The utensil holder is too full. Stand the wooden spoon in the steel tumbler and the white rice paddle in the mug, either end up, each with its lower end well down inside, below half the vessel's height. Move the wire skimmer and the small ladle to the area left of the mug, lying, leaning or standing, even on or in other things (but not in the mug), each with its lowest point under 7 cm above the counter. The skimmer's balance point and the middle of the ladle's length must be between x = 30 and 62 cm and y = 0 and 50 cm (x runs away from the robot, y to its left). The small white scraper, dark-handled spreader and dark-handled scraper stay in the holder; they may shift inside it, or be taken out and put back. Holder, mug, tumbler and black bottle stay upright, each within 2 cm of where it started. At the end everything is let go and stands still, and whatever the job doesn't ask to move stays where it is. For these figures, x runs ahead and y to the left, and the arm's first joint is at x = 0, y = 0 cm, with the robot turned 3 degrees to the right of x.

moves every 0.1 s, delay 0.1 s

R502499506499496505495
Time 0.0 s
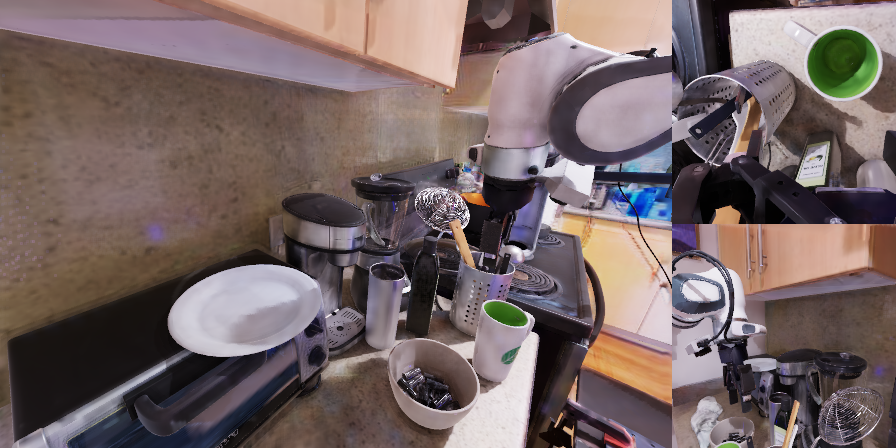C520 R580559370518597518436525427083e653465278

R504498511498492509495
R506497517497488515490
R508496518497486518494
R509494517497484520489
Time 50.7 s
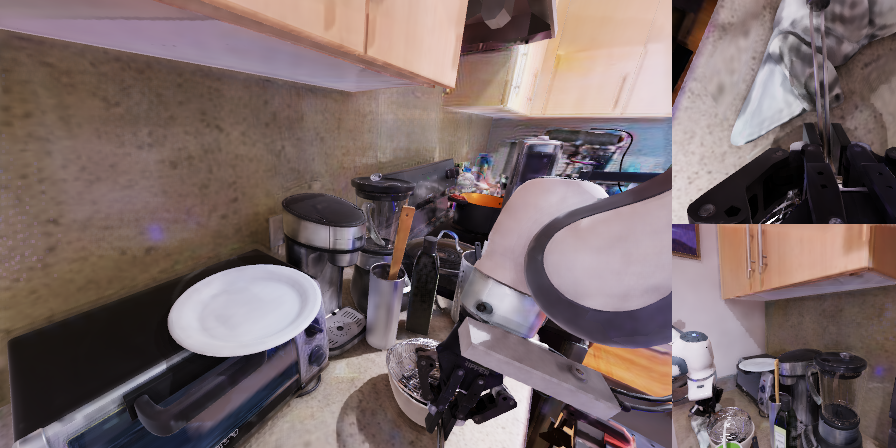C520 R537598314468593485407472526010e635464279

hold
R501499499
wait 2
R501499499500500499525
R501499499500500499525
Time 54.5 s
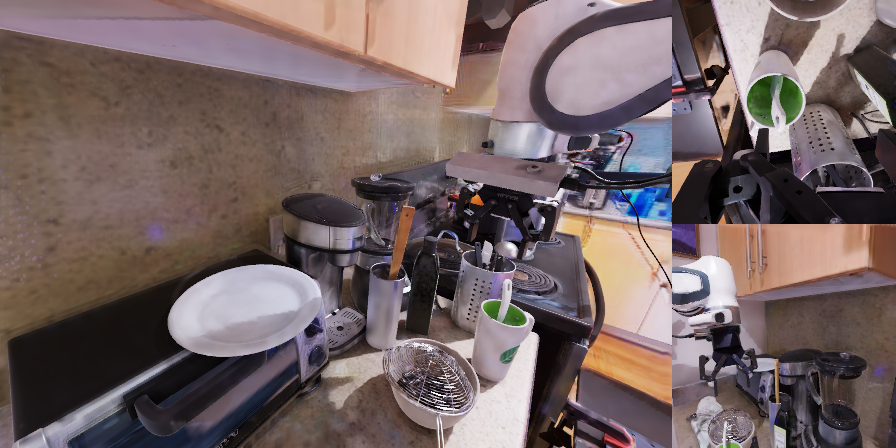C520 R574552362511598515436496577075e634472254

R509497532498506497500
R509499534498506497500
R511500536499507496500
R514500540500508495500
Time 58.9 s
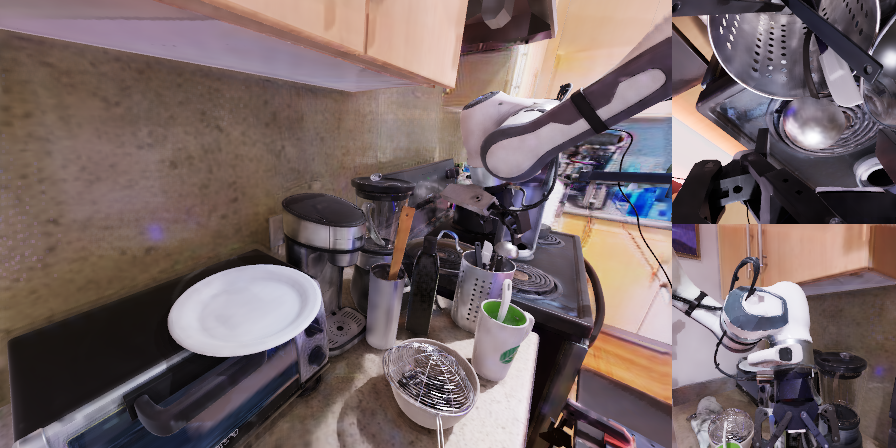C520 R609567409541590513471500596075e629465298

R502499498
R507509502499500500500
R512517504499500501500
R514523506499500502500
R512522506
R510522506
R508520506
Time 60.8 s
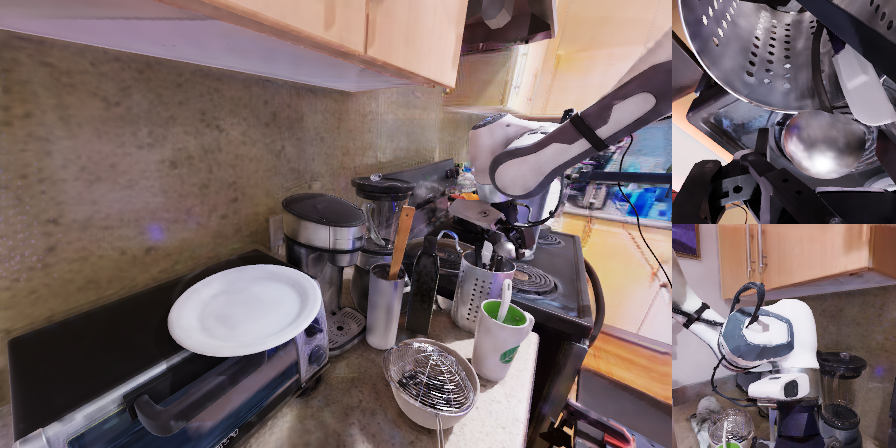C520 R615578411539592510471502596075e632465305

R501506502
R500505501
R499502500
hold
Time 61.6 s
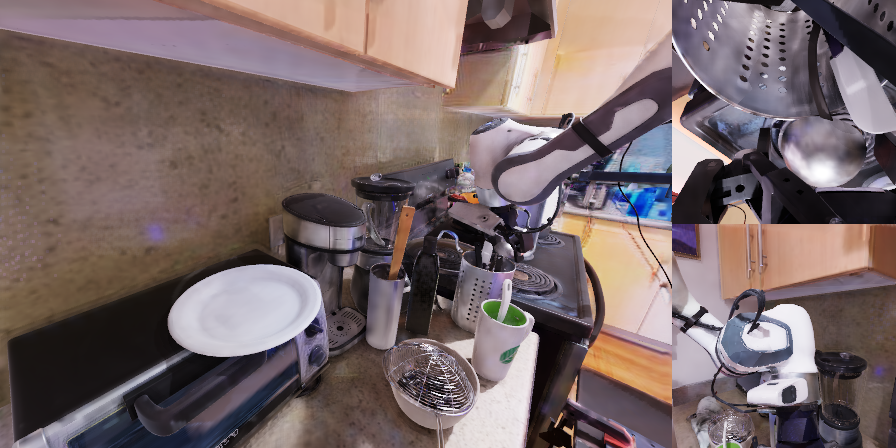C520 R616579412539591512471500596073e632465305

R501499500499500500460
R501499500499500500460
R501499500499500500460
R501499500499500500460
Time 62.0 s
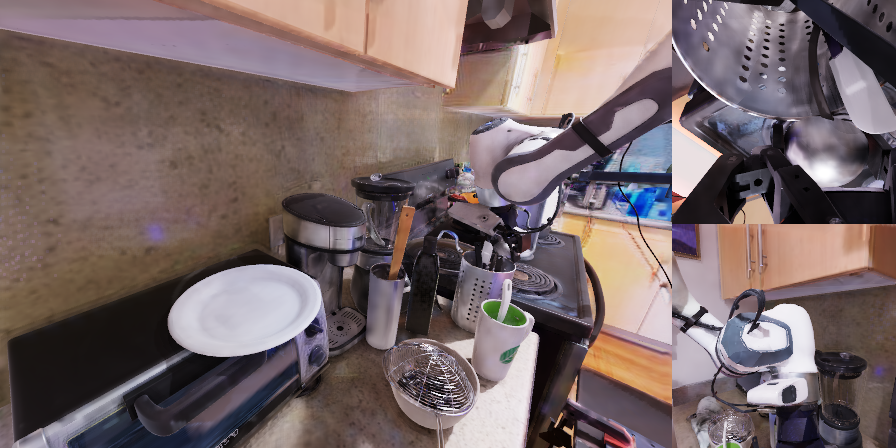C520 R615579412539591512471499596055e632465305

hold
hold
hold
hold
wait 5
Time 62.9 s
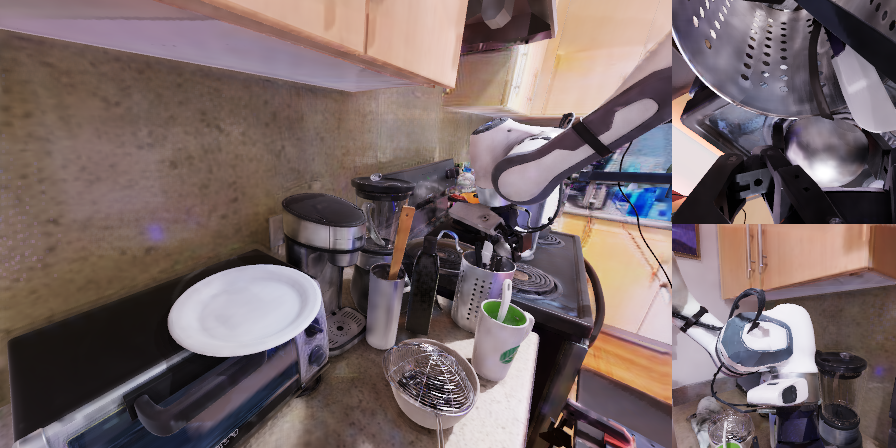C520 R616579412539591512471500596055e632465305

hold
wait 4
R504485497
R508470496
R515453494
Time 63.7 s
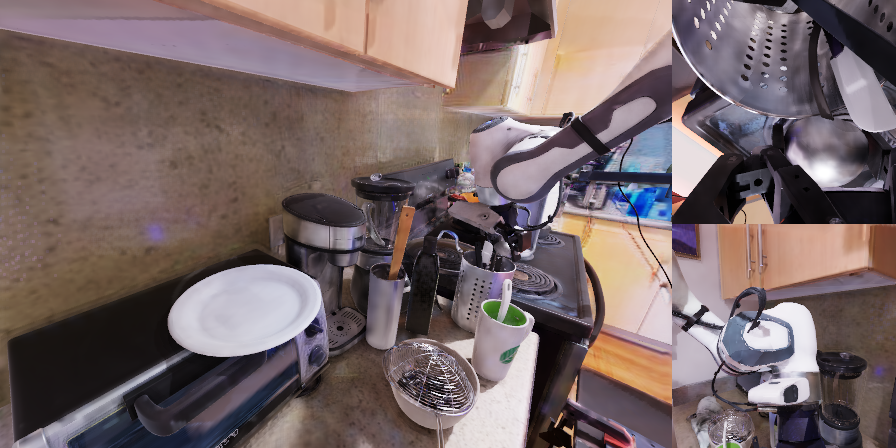C520 R616578412538592510471501596055e632465305

R520441492
R524431488503499498490
R527425485503499498490
R525420485503500498490
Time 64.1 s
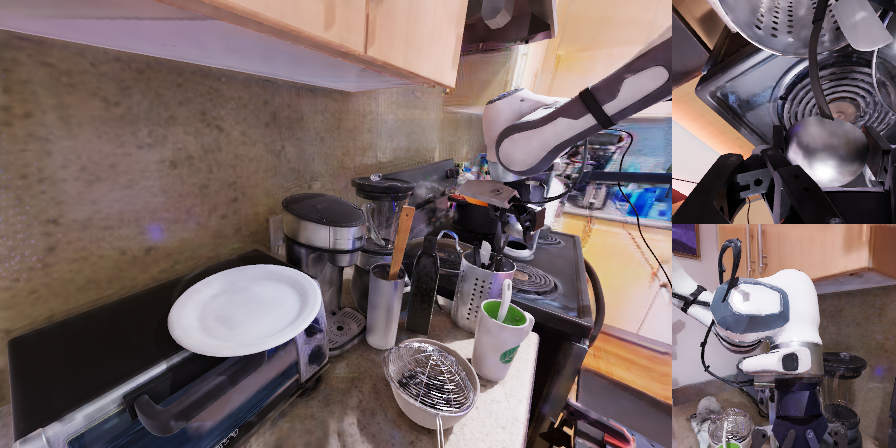C520 R620563411537592510471502596055e629464296

R523418485503500498490
R518419487502500498490
R515420489
R505425485500499501490
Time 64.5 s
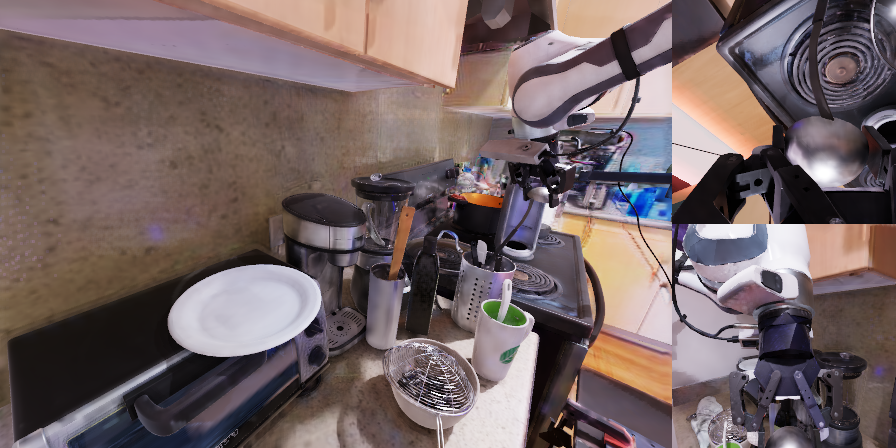C520 R627539408538592511471501596055e627465284

R495430481499498505490
R482452476498497508490
R472472473498496510490
R467489471497496511490
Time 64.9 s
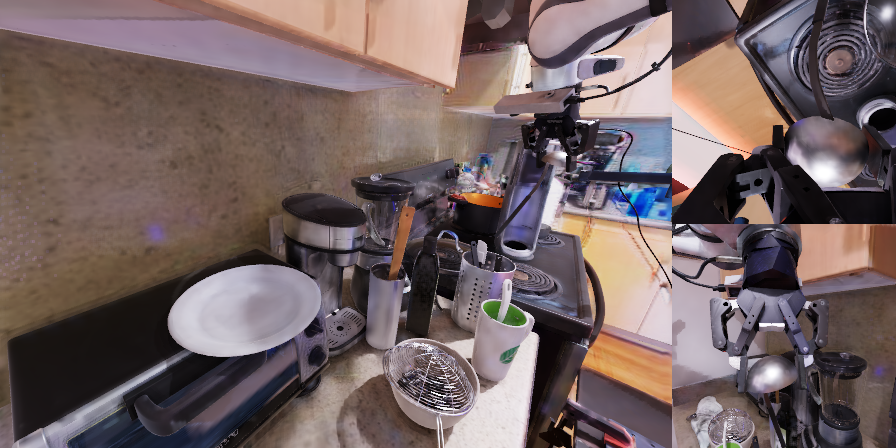C520 R624520403532594510468501595055e626465279

R476497477498498508490e505502484
R477500477498498508490
R475502475498498509490
R471504472497497510490
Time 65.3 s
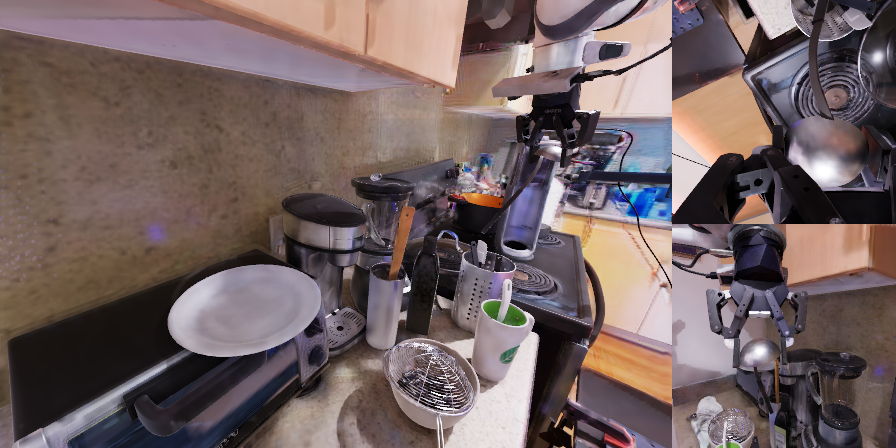C520 R614518396523597508464501593055e627466275

R479504476498498508490
R479505475499498508490
R477505473499498509490
R473506469498498510490
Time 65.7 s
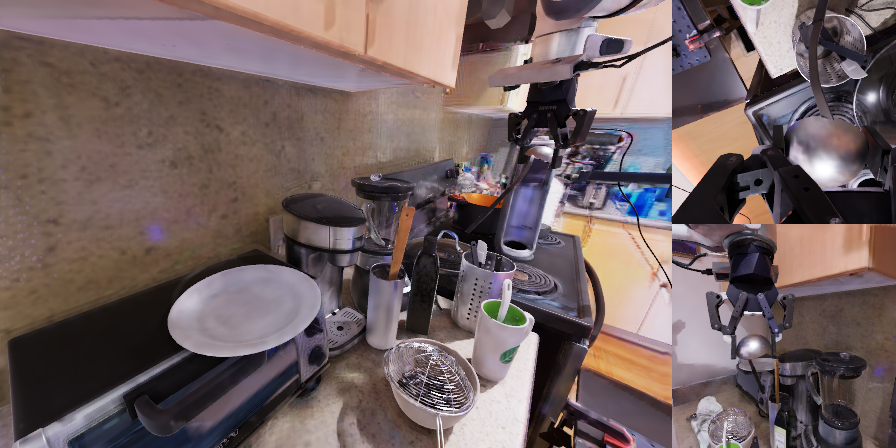C520 R603518389510599504459500591055e629466272

R481505475499499507490
R480506474498499508490
R478507473498499509490
R473507471497499511490
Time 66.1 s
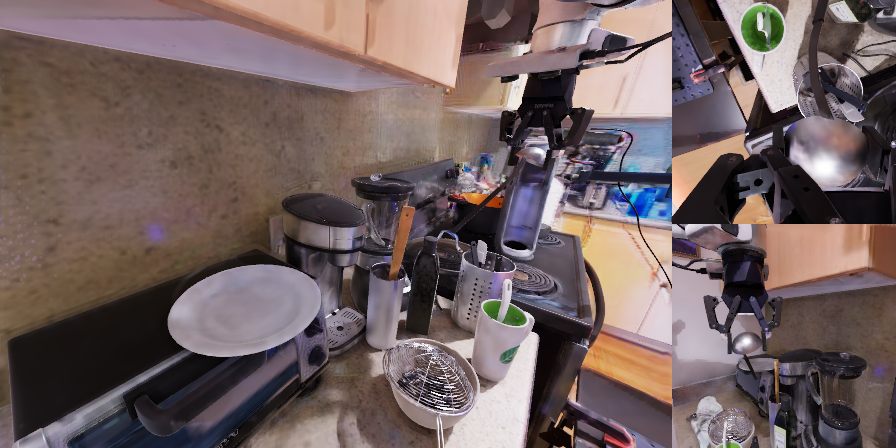C520 R594518382502600502455499590055e630467268

R482507477498500508490
R481507476499500508490
R478509474498499508490
R473510471498499509490
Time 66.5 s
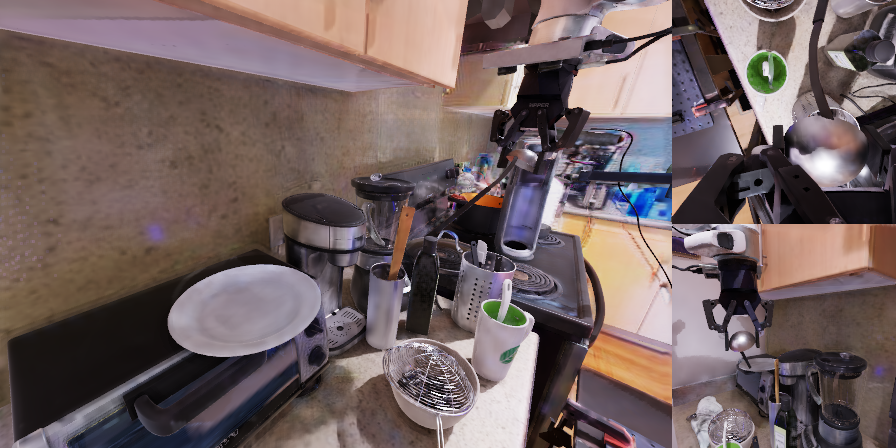C520 R583519374489599497452498587055e631468265

R481509477499500507490
R481511478499501507490
R479513478499501507490e510506483
R474515476499501508490e511506483
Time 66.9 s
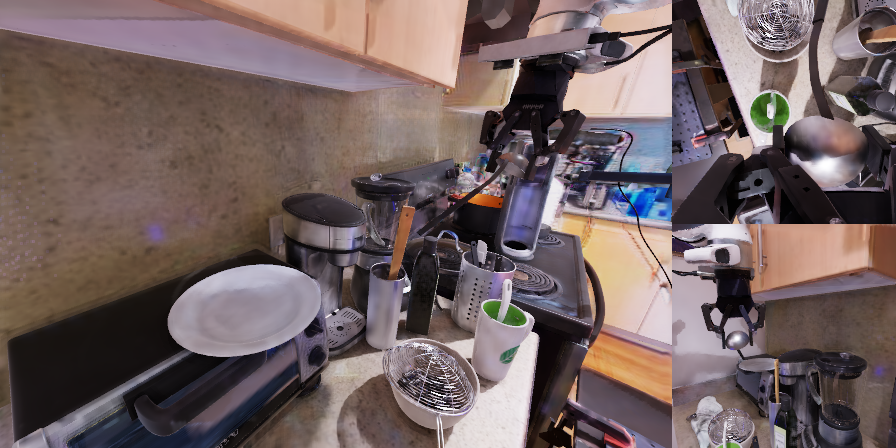C520 R574520366481598492448497585055e633469262

R480514482500502507490
R479517483500503506490
R478519482500504506490
R473521480500504507490
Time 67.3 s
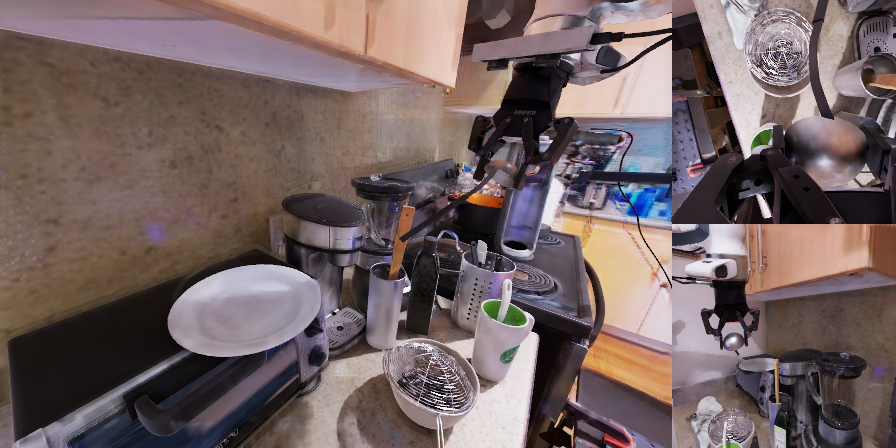C520 R565523358474596488444496583055e635469259

R480519485501505505490
R479522484501505503490
R478524484501505503490
R473527481501505503490
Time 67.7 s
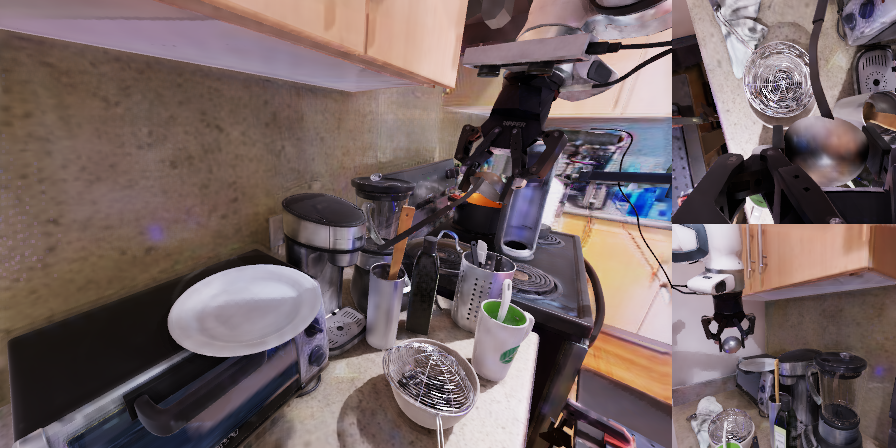C520 R556526351468593484442494581055e637470258

R480524486501506502490
R481526486501507502490
R480528486501507502490
R476531484501507502490
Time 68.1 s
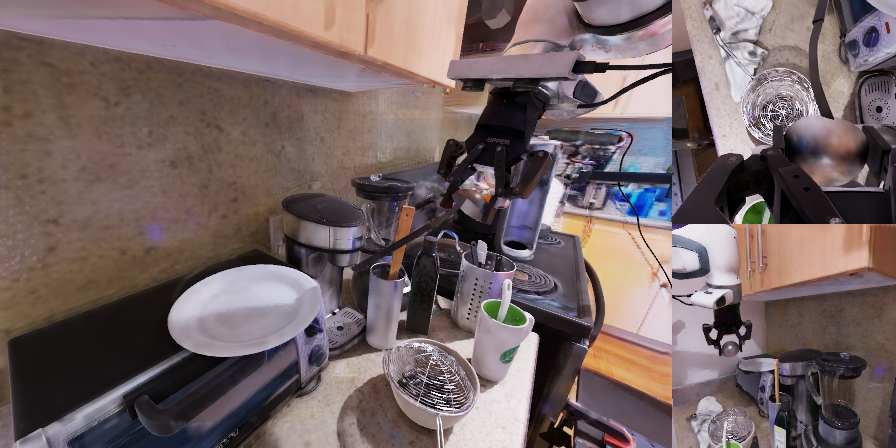C520 R547532345464592482441492580055e637470256

R483527488502507500490
R482528488502507500490
R480528488501507501490
R476531486501507501490
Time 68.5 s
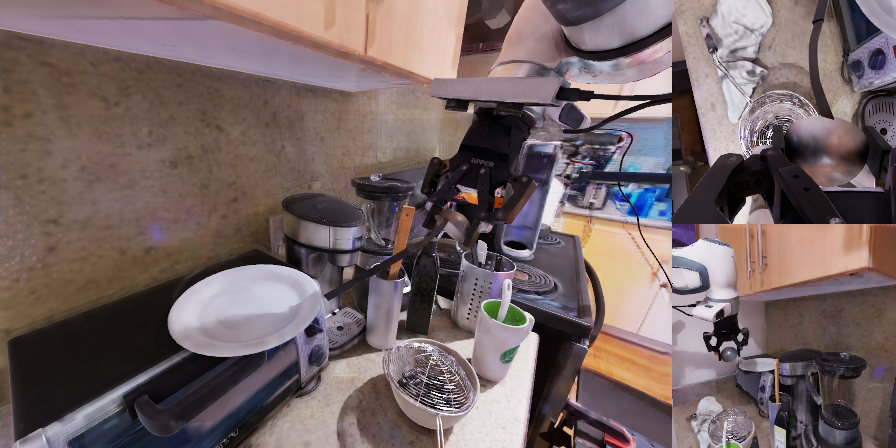C520 R539538338462591482440491580055e637471255

R482527490501507500490
R480528490500507500490
R477529489500507501490e500497507
R473532487500506501490
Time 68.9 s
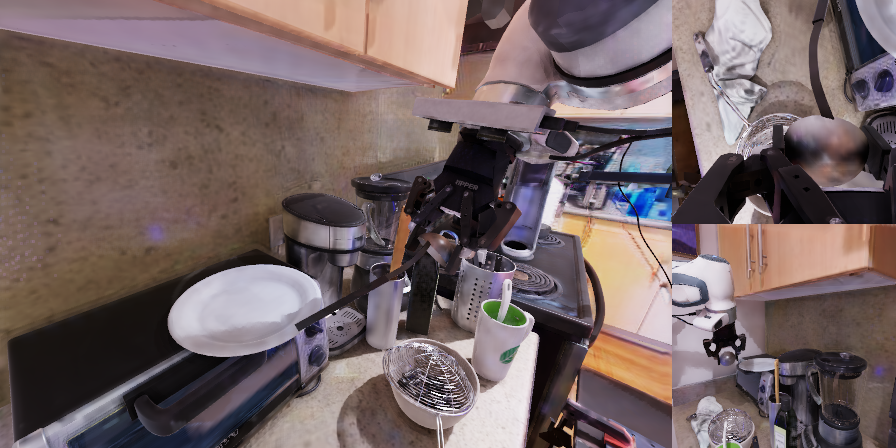C520 R531544332460590482440490580055e637471255

R480528491499506501490
R479529490499506501490
R477529490499506501490
R473532487499506501490
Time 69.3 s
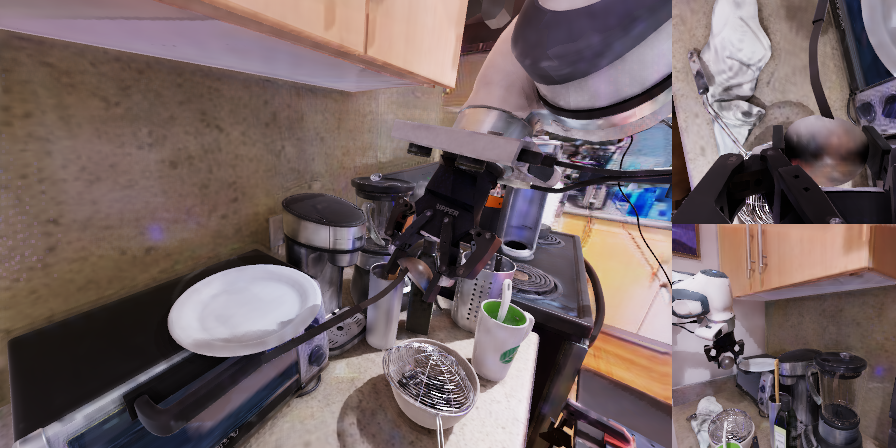C520 R524551327458589480440489579055e637470258

R479528490500506500490
R479530490500506500490
R477531490500506501490
R474535488499506501490
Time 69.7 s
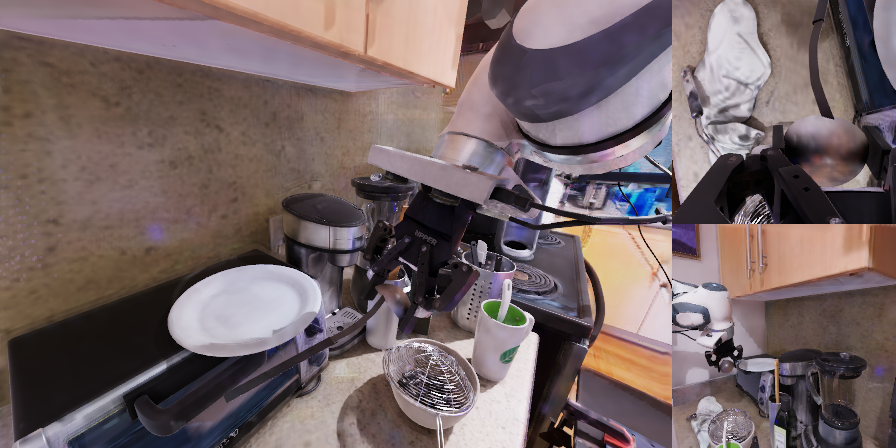C520 R516558321456588480440488579055e634468262

R481530491499505500490
R483534493499505500490
R483537496499506501490
R481543495499506501490
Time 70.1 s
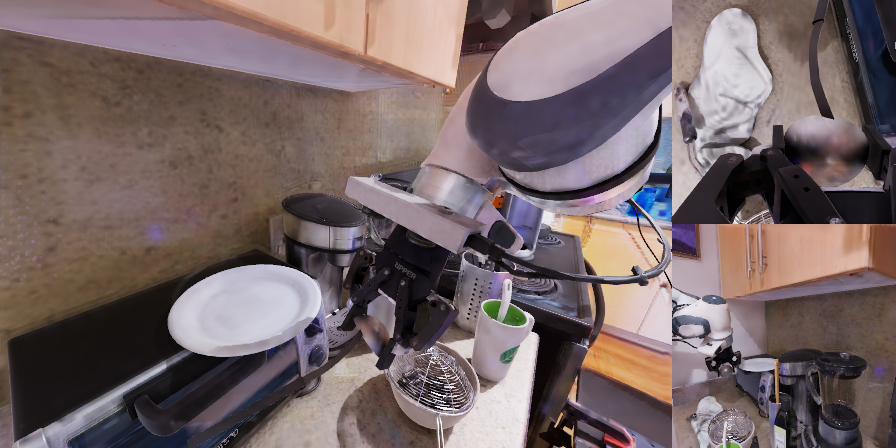C520 R509566315455587479440488579055e631467268

R487537498499505500490
R490540500499504500490
R492543503500504500490
R493550503500504500490
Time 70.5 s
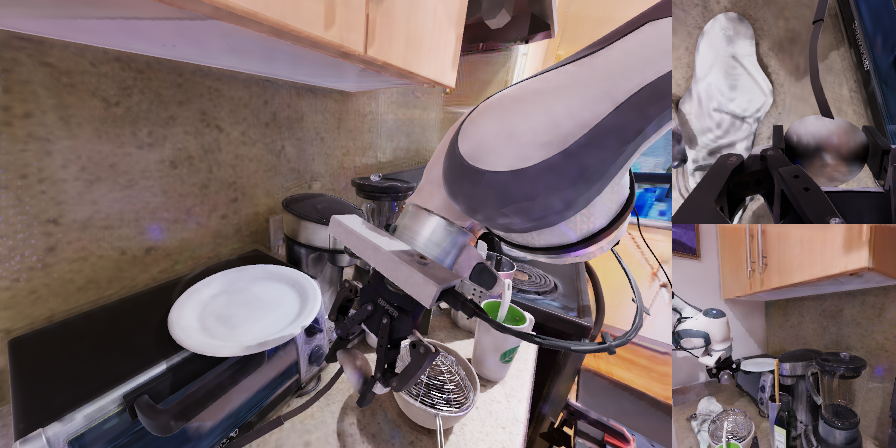C520 R504576312453586479441488580055e626466279

R496542502
R497543502
R498545503499503500490
R498550502500503500490
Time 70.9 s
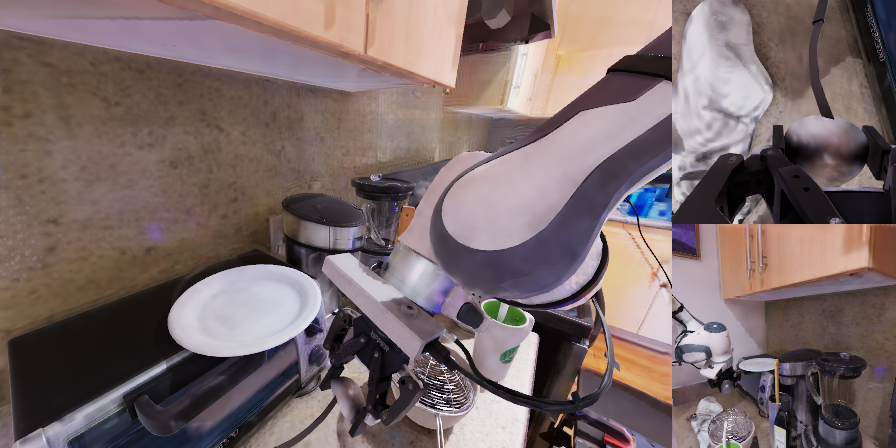C520 R503588312453586480441487580055e621466296

R499542499499503500490
R499544497498503499490
R499541498499503499490
R499539499500503500490
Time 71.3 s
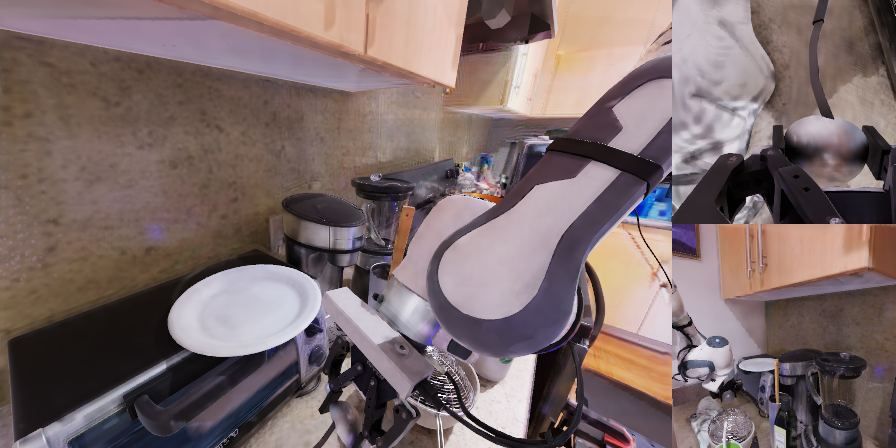C520 R503600313453586479441488580055e615471313

R498534498501503500490
R498526499501503500490
R497521500
R496515501
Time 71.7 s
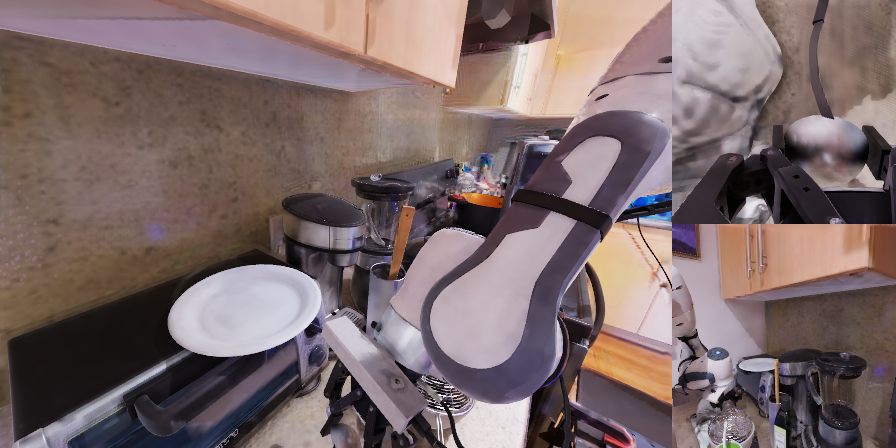C520 R503610312454586478442489581055e609476321

R496513501
R497511501
R497511501
R497510502
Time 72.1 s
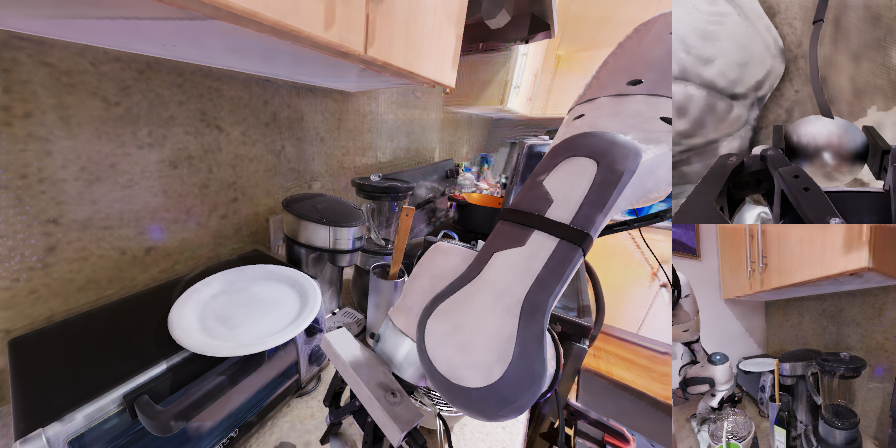C520 R503614312454586479443490581055e607479324

R497510502
R497509502
R498506502
R499504501
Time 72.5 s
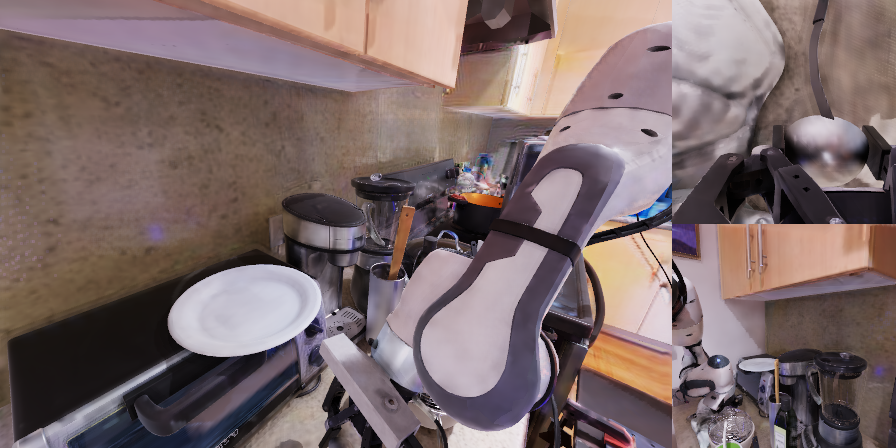C520 R502617312454586479443490582055e605481326

R500503501
R500502501
R500502501
R501502501
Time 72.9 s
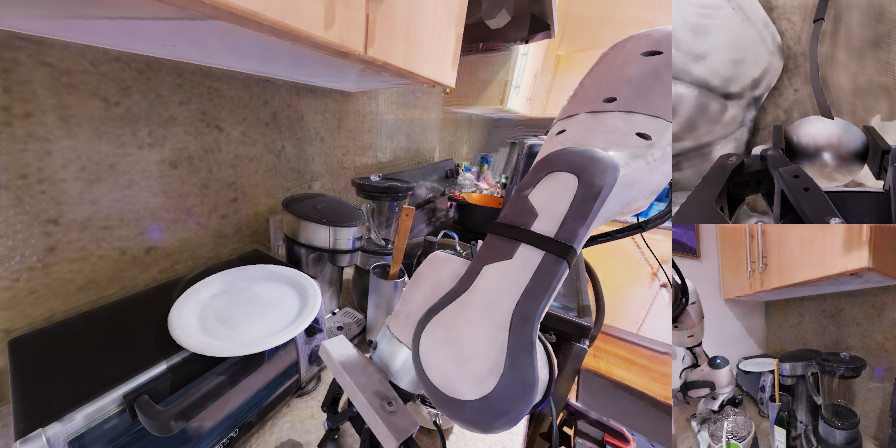C520 R502617312453586479443489581055e604482326

R502502500
R502501500
R503501500
R503500500
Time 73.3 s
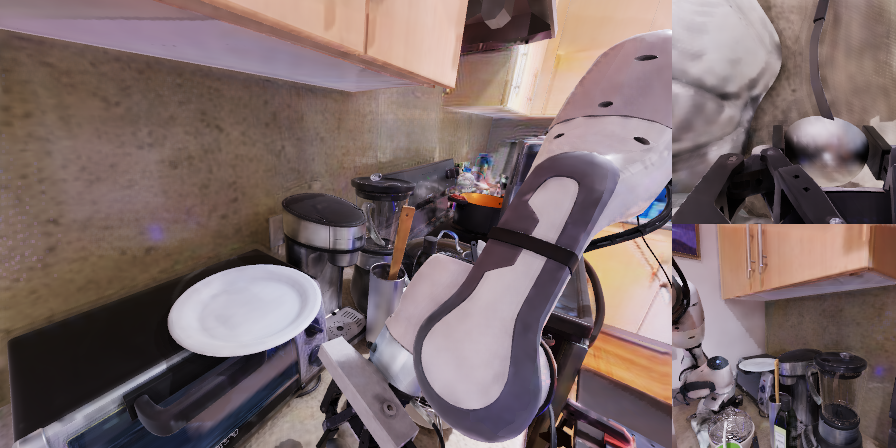C520 R501618312453586480443488581055e604482327

R503500500
R502500500
R502499500
hold
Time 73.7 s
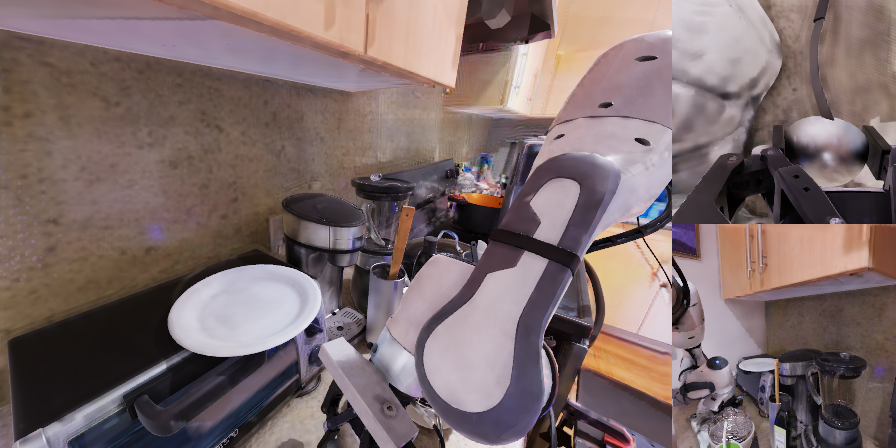C520 R502618312453586480444488582055e604482327

hold
R501499500500500500514
R501499500500500500514
R501499500500500500514
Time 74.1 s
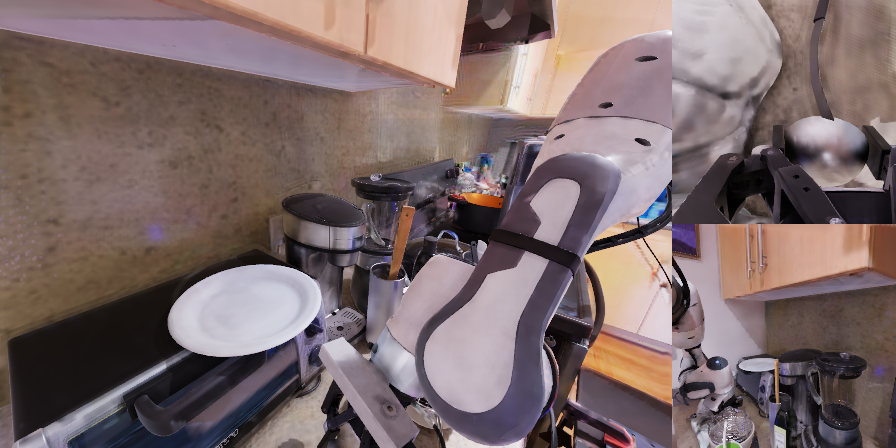C520 R502618312453586480444488582058e604482327

R501499500500500500509
R500498501
R500498501
R500498501
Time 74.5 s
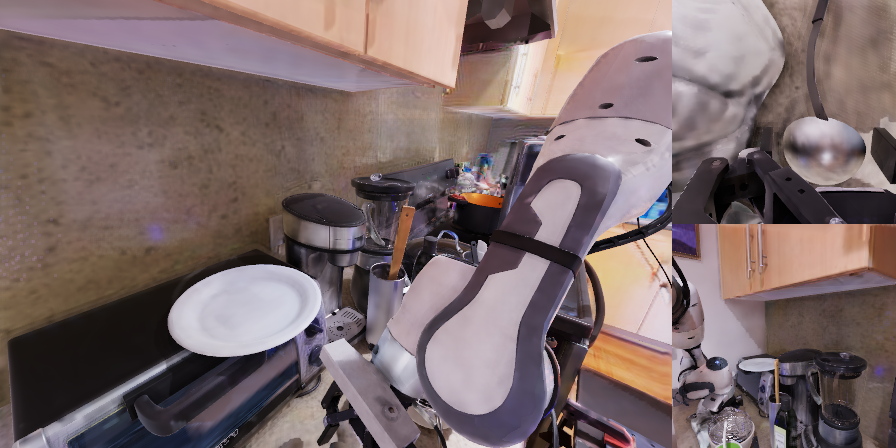C520 R502618312453586480444488582069e604482327

R500498501
R500498501
R500498500
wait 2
R502485499
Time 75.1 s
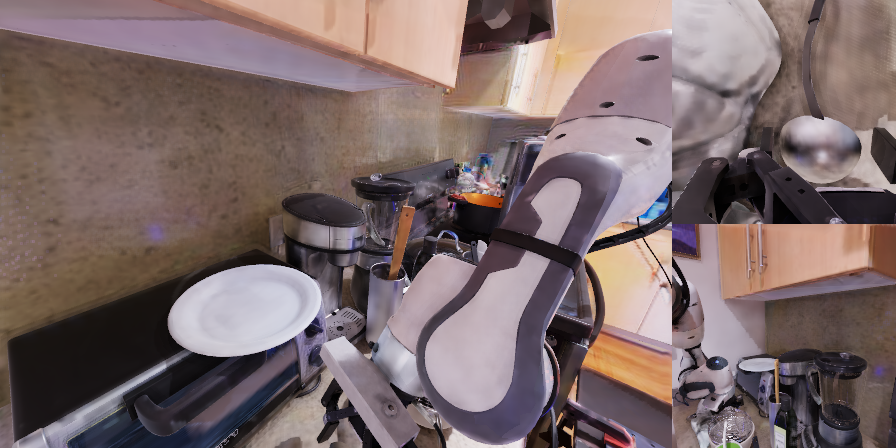C520 R502618312453586481444488582069e605482326

R505471499
R508454500
R513442500
R516436501
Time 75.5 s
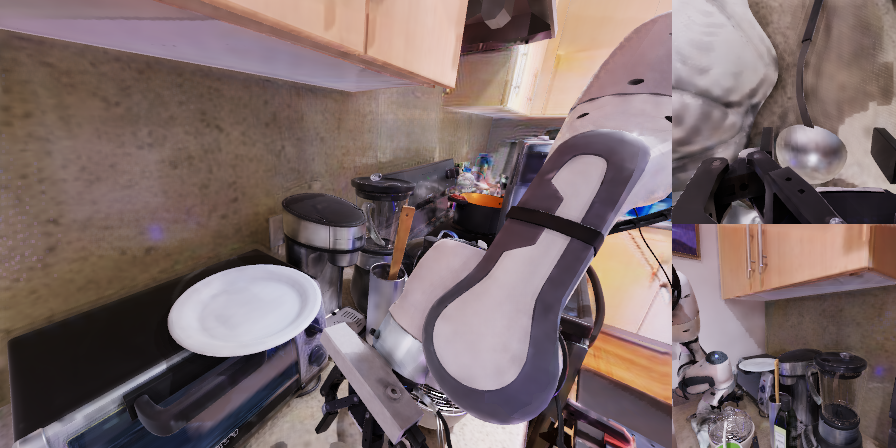C520 R502610312452585479444488582069e609477322

R518434502
R519446504503500497500
R514462504504499498500
R507460507507498499500
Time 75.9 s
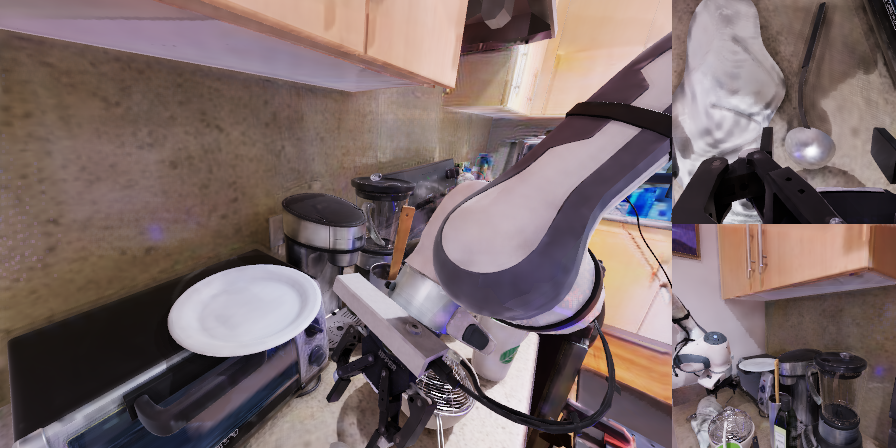C520 R507593311453585475445494583069e621467302

R498464507508498501500
R492468503506498503500
R488475499504498504500
R488481497501498504500
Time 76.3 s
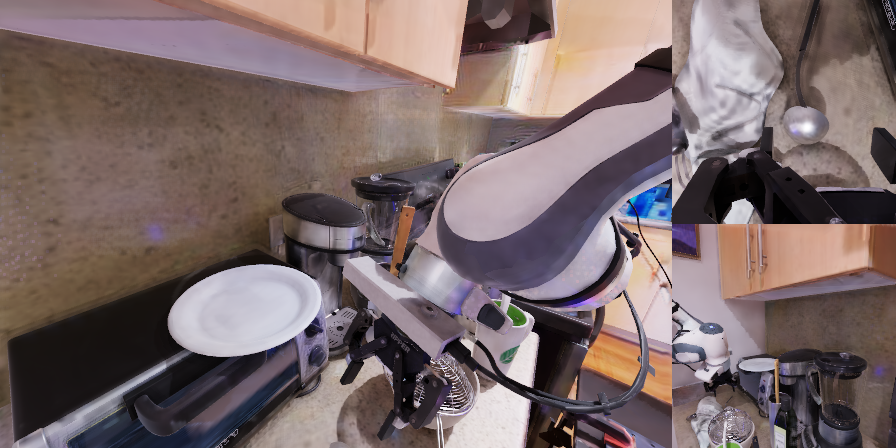C520 R510588313456588481445490583069e622466277

R488485496499498504500
R488486496498498504500
R488488496498498504500
R490490496499498503500
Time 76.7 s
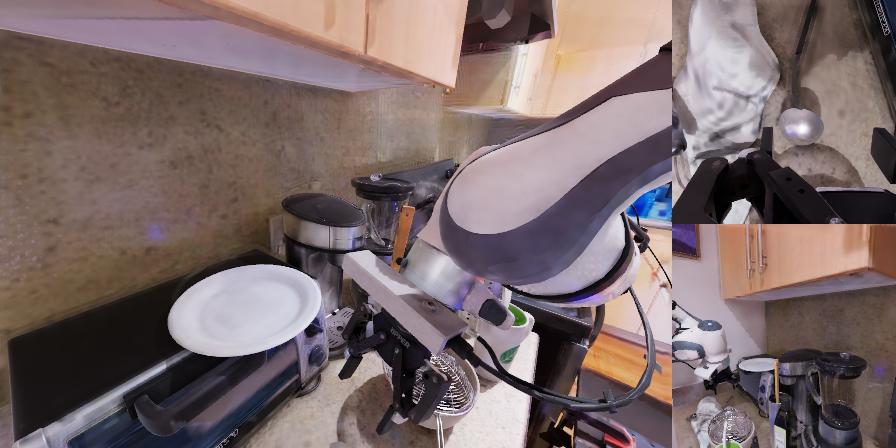C520 R509585313455587482445488582069e623467273

R494495497
R497498498
hold
hold
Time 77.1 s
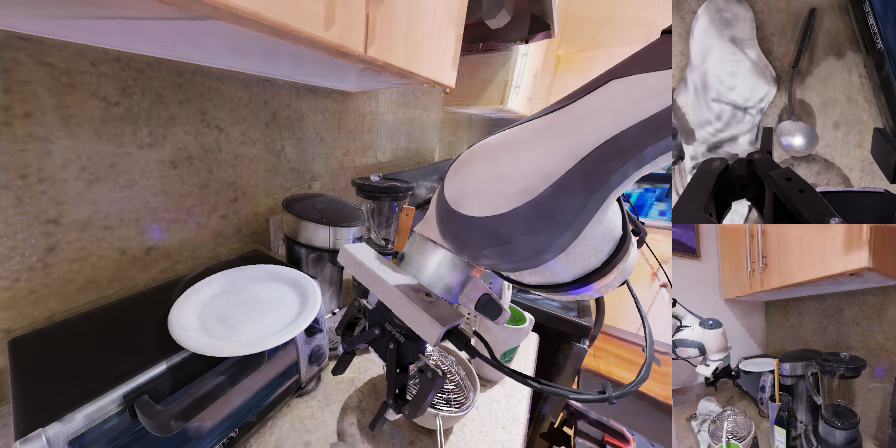C520 R507583312453586481444488582069e623467274

hold
hold
hold
hold
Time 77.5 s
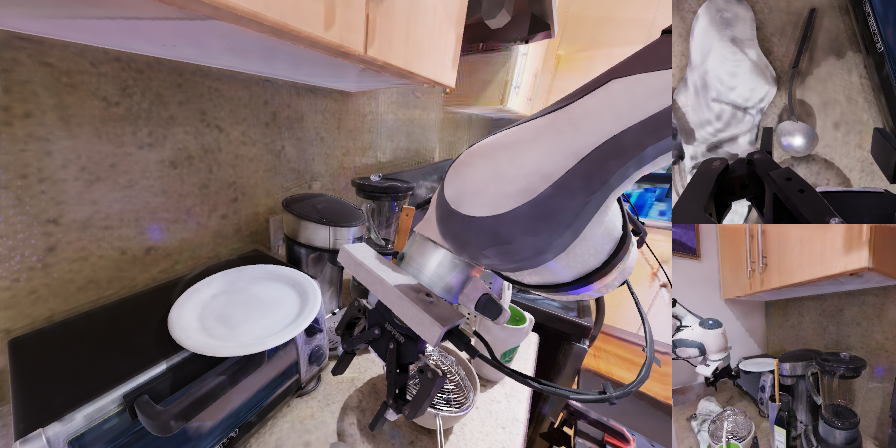C520 R507583312453586481443488582069e623467274

hold
hold
hold
hold
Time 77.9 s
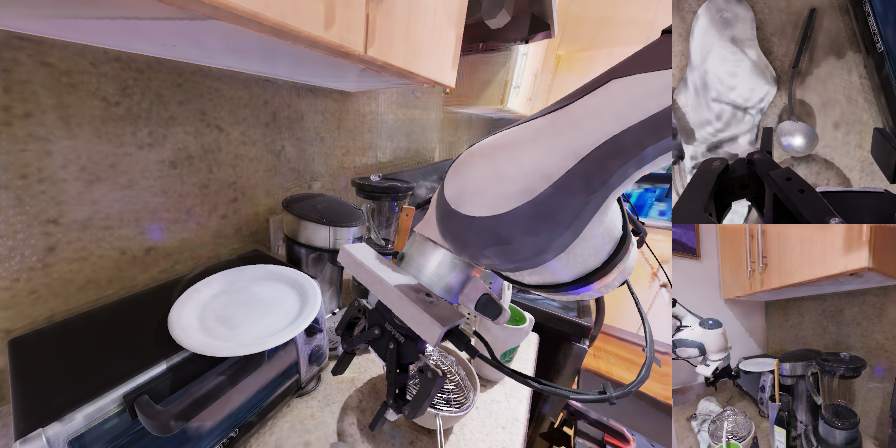C520 R507583312453586481443488582069e623467274

hold
hold
hold
hold
